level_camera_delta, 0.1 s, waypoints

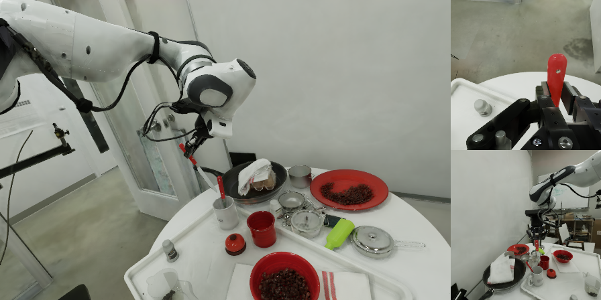R -189 263 680, -69 66 29, 43 4 90, 16. Camera 578, -9 38 92, 97 24 0

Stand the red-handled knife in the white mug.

R507547511503500501484
